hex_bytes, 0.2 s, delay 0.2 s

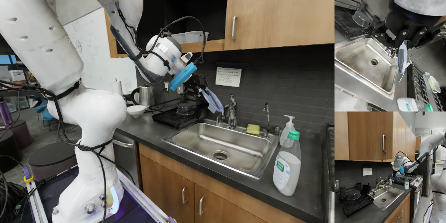R 177 170 764, 71 70 8, 69 -67 -28, 22. Camera 597, -1 31 95, 100 4 0

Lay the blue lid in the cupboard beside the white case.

8BD98F6687F8891724FFF
